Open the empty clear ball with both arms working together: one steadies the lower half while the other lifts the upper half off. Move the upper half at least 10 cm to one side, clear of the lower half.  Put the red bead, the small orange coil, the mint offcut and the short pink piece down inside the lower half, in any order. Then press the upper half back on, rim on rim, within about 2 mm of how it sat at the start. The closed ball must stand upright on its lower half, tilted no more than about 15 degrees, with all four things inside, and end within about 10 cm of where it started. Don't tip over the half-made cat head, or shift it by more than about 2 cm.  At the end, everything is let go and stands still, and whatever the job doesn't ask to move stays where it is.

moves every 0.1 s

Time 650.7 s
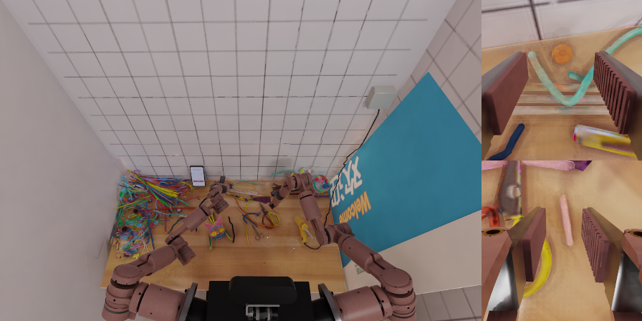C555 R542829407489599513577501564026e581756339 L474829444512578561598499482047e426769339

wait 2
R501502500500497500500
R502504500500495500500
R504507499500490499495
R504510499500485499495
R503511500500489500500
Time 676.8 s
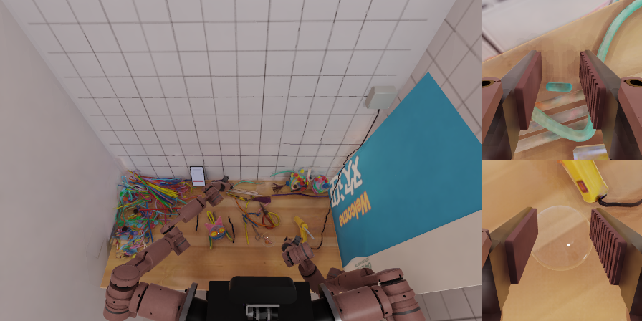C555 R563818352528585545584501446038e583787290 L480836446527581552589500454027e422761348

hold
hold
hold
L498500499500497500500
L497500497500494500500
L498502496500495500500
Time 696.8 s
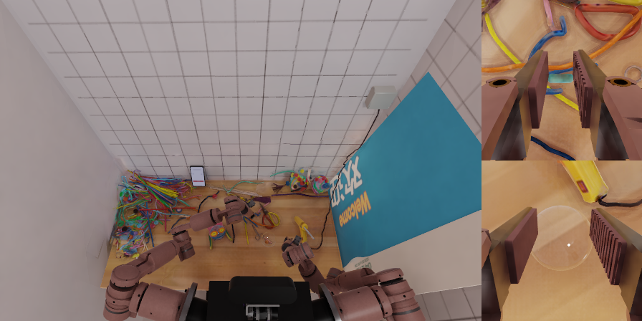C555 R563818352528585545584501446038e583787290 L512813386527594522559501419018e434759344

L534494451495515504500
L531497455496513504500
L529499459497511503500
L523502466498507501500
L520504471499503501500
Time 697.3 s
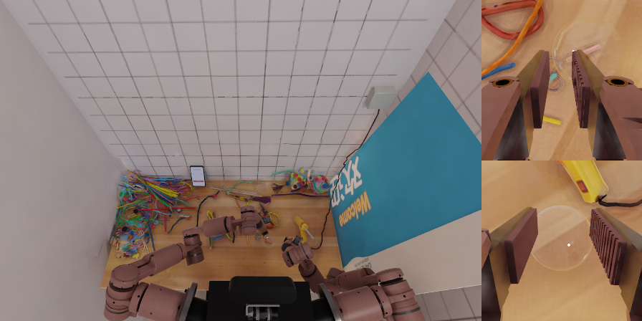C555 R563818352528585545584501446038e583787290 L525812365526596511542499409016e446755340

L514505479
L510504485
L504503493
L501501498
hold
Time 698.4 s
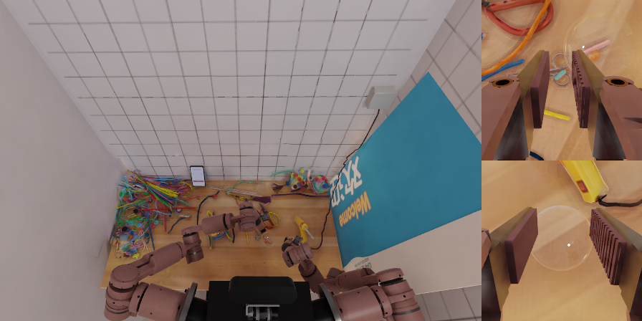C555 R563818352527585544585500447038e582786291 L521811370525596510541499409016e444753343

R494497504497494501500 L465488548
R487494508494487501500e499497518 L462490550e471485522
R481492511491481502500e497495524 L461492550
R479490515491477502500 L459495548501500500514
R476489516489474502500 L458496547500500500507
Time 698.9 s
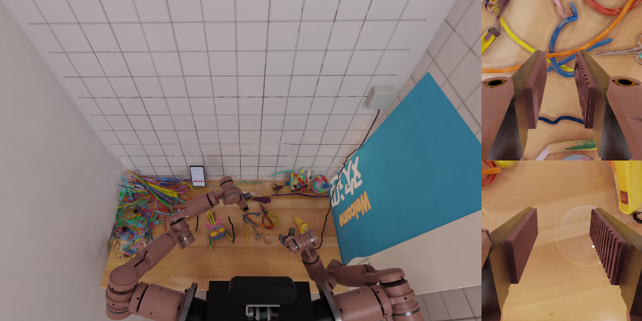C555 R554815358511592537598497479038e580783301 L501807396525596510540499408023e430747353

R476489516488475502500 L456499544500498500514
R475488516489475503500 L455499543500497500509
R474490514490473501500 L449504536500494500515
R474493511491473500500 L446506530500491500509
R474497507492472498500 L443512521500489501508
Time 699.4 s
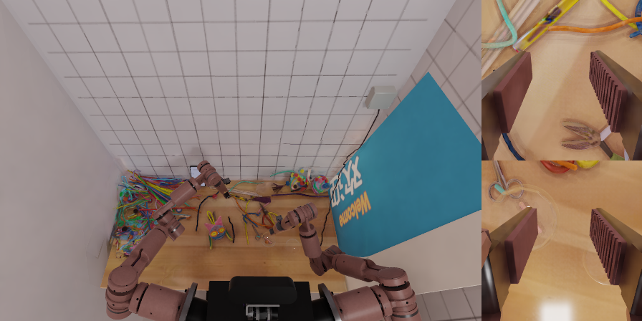C555 R540810364495598519595499531038e575773316 L476809416524596513549500413042e416744357

R474500505494472496500 L443514515500488501500
R475501503495472496495 L454519511499490500505
R475501502495471496495 L462520510499491500500e483516493
R475501502496472496495 L479526508500494500500e495514494
R475501502496472496500 L493532507500497500500
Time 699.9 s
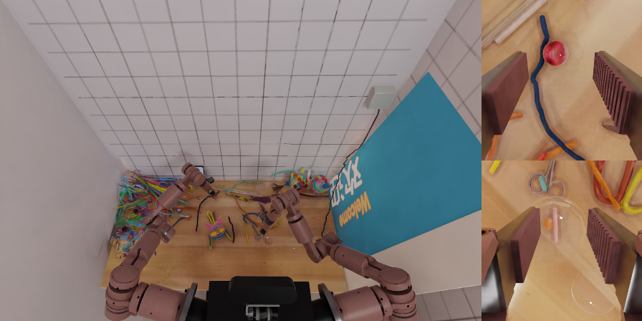C555 R528811366495600508569498573034e571763325 L457818423522596516562499422046e405751355

R476502502496473496495 L499526504
R478502502496475496495 L502518502
R486511500497483498500 L501509501
R491521500498490499500 L500502500
R497527499499495499500
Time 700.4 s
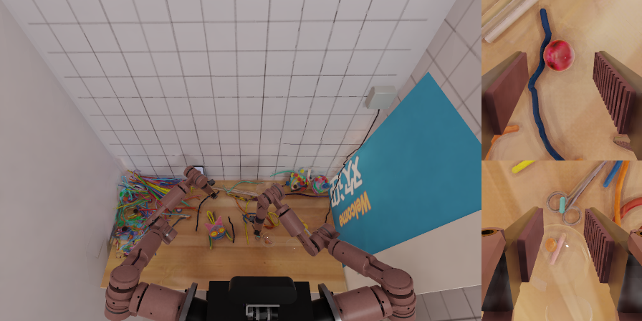C555 R517818368499600500535500594029e567753329 L457826424521596516563499422046e407752354

R501527499
R501523499
R501518499e506505502
R501509499e505502503
R502502500
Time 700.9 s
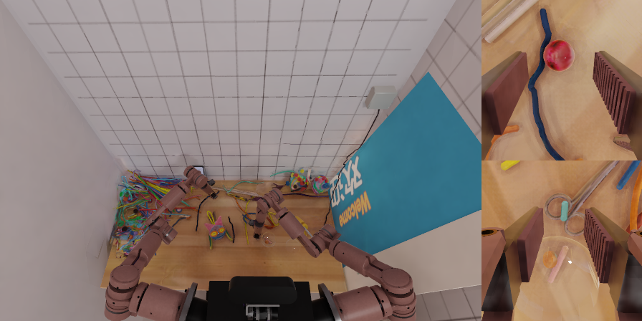C555 R518827367499600500534500594029e568756328 L457826424521596516563499422046e407752354

hold
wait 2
R501507499500502500495
R502513499500505500495
R502516499500504499495
R501516500500502499495
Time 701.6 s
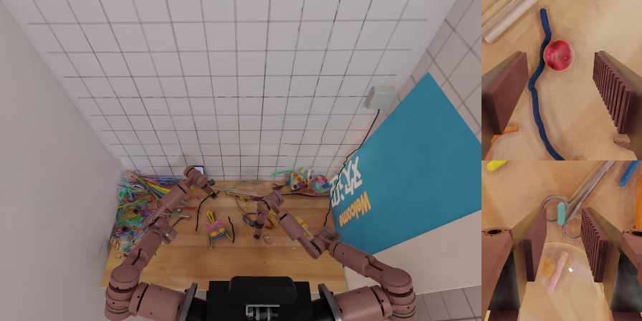C555 R518832367500600501539500592024e569758328 L457826424521596516563499422046e407752354

R500514499500501500495
R500512499500500500495
R500506500
R500501500
hold
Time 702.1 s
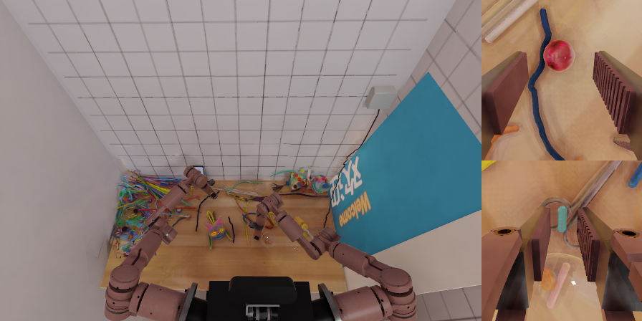C555 R518836367500600501540500592019e569759327 L457826424521596516563499422046e407752354

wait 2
R500501499
R500502498
hold
R500502500
R500502500
R500502500
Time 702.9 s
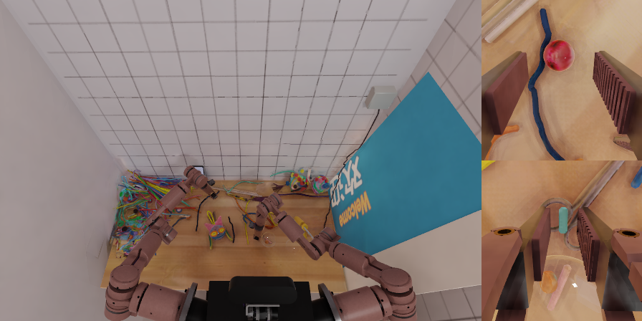C555 R518837367500600501540500592019e569759327 L457826424521596516563499422046e407752354

R500503500
R500503499
R500502499
R500500500
hold
hold
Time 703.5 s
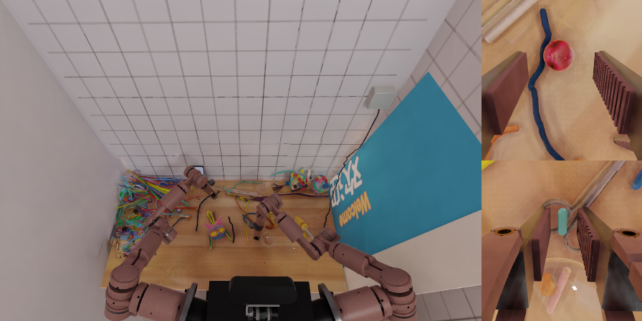C555 R518837367500600501540499592019e569759327 L457826424521596516563499422046e407752354

hold
R500500500500500500495
R500500500500500500495
R500500499500500500495
R501500499500500500495
R500500500500500500495
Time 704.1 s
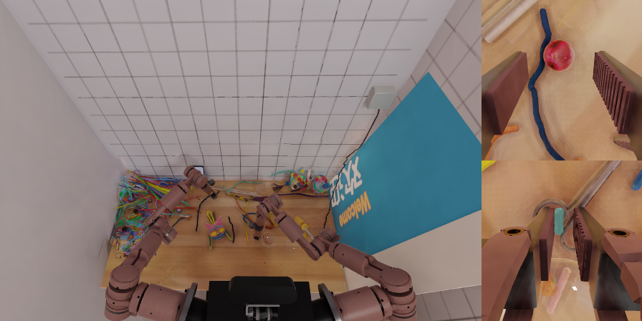C555 R518837367499600501540499592014e569759327 L457826424521596516563499422046e407752354

R500500500500500500495
R500500500500500500495
R500500500500500500495
R500500500500500500495
R500500500500500500495
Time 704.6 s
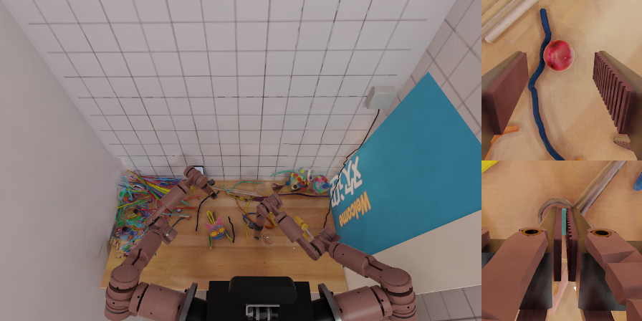C555 R518837367499600501539499592003e569759327 L457826424521596516563499422046e407752354

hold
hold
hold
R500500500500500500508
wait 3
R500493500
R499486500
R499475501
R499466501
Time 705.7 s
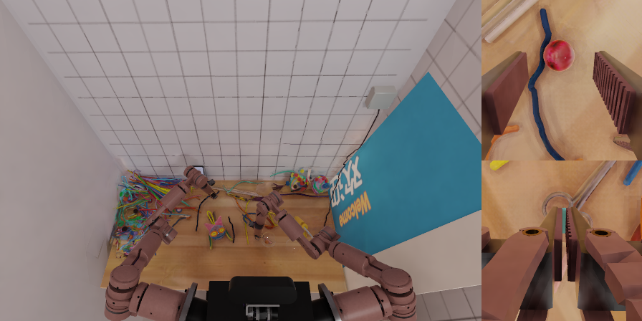C555 R518832367500600500539500592003e568758327 L457826424521596516563499422046e407752354

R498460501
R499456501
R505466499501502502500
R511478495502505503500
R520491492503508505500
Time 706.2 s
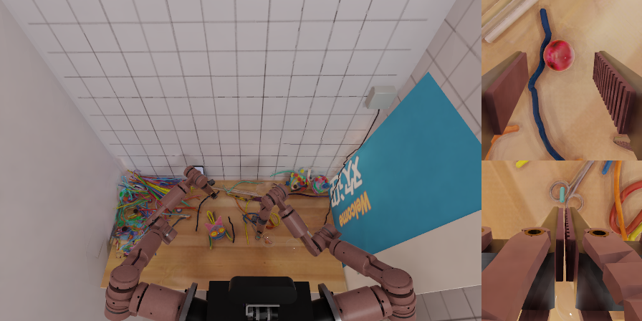C555 R521812365496600503544499590001e570757329 L457826424521596516563499422046e407752354

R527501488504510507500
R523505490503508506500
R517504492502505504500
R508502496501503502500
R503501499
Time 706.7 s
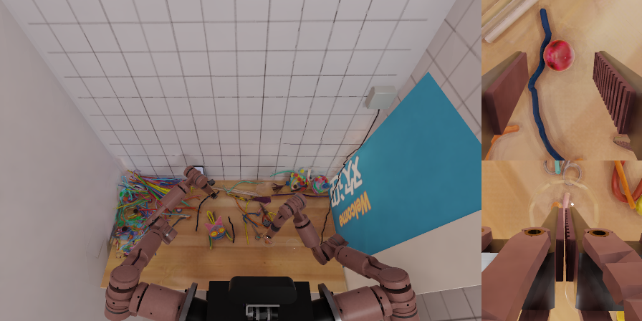C555 R530814361489599507553500585001e579770325 L457826424521596516563499422046e407752354

hold
hold
R494500502499498499514
R489499504498496498507
R480497508498493495516
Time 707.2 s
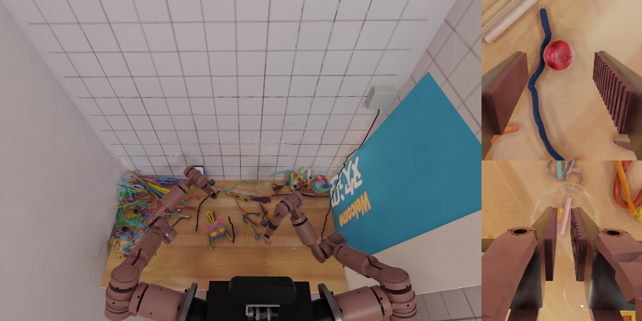C555 R527814362492600505550500587011e576766326 L457826424521596516563499422046e407752354

R473497511497491493512
R476502509497492495519
R481508508497493496512
R491518504498496497508
R498524500
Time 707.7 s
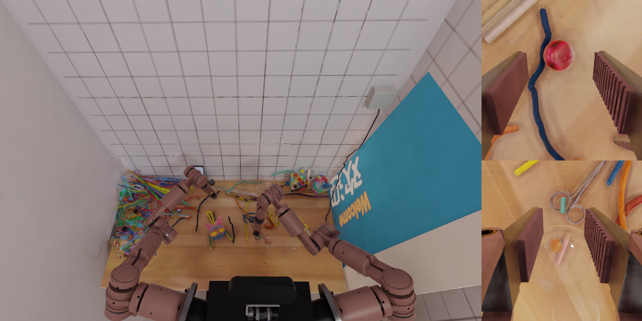C555 R517818367499600500540500592030e567753329 L457826424521596516563499422046e407752354

R501529499
R502530499
R502523499
R502516499
R501508499
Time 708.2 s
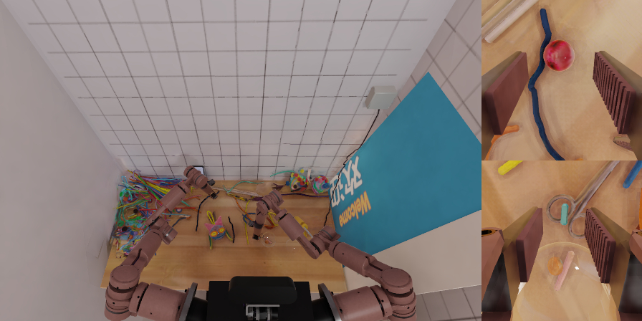C555 R517830366499600500540501592030e568757327 L457826424521596516563499422046e407752354

R500502499
hold
hold
hold
R501504501501501500495
R502508501501503500495
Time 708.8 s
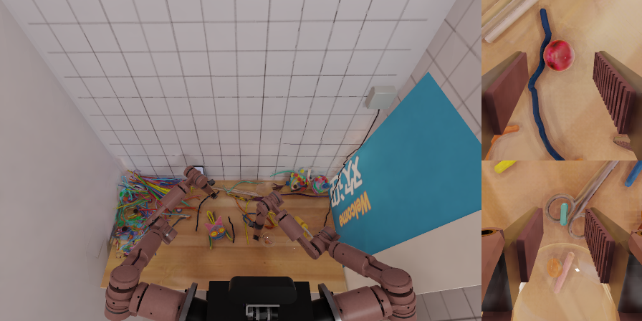C555 R518831366499600500540500592030e568758327 L457826424521596516563499422046e407752354

R501510500500503500495
R501510500500501500495
R501509500500501500495
R500508500500500500495
R500504499500500500495
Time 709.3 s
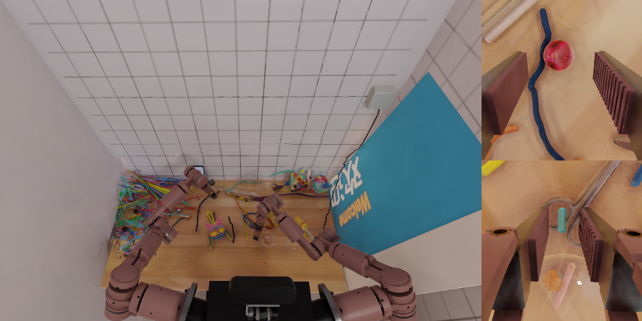C555 R518836367499600501543500590021e569759326 L457826424521596516563499422046e407752354

R500501499500500500495
R500500500500500500495
R500500500500500500495
hold
hold
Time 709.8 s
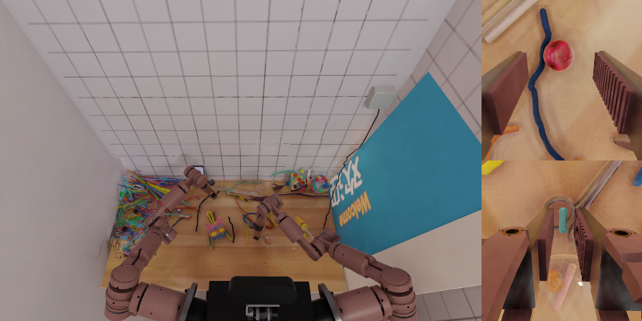C555 R518836366499600501543500590015e569760326 L457826424521596516563499422046e407752354

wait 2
R500501500
R501501499
R501502499
R500502500
R500502500
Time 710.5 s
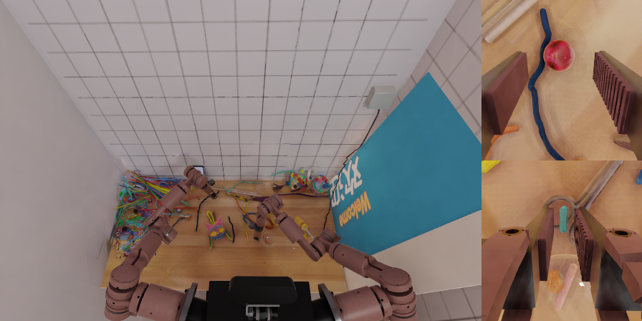C555 R518837366499600501543500591015e569760326 L457826424521596516563499422046e407752354

R500502500
R500502500
R500503500
R500503500
R500500500
